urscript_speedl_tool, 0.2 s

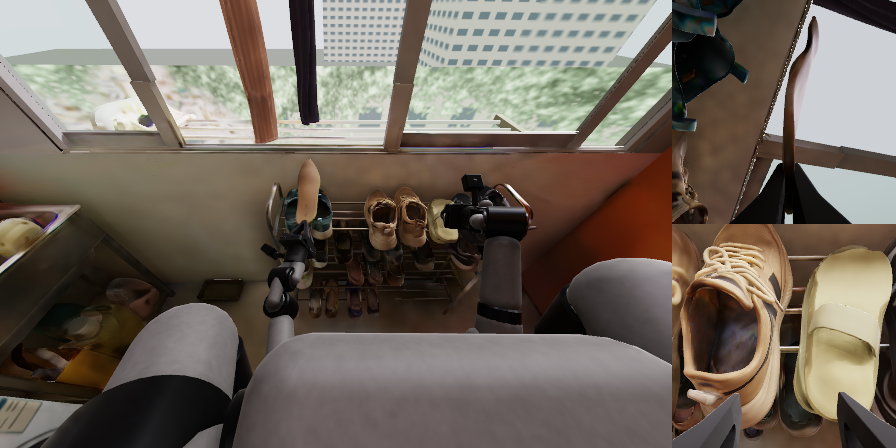R 350 445 471, 0 64 77, 100 0 0, 49. L -92 464 447, 12 -12 99, -31 -95 -8, 4. Base. Camera 621, 0 72 69, 100 -1 0

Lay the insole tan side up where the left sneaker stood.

speedl(in_tool([0.000, -0.002, 0.000, 0.01, 0.00, 0.00]), a=5) # right
rq_move(114) # right
speedl(in_tool([-0.115, -0.036, 0.026, 0.05, -0.05, 0.14]), a=5) # left
rq_move(255) # left
set_base([0.000, 0.000, 0.00])
